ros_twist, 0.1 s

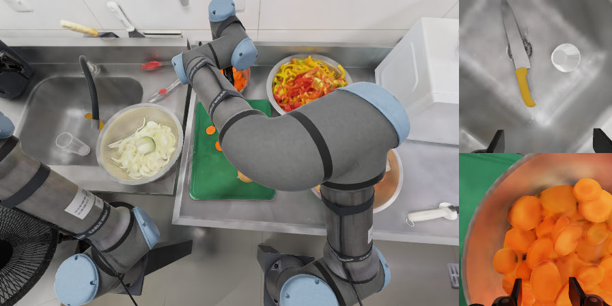R 705 -33 286, 0 0 -100, 97 26 0, 50. L 573 712 408, 0 0 -100, -67 74 0, 88. Camera 152 -118 1020, 32 7 -94, 8 -100 -5

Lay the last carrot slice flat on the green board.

right_twist: {linear: {x: 0.003, y: 0.001, z: -0.006}, angular: {x: 0.00, y: 0.00, z: 0.00}}
right_gripper: {position: 0.050}
left_twist: {linear: {x: 0.000, y: 0.000, z: 0.000}, angular: {x: 0.00, y: 0.00, z: 0.00}}
left_gripper: {position: 0.088}
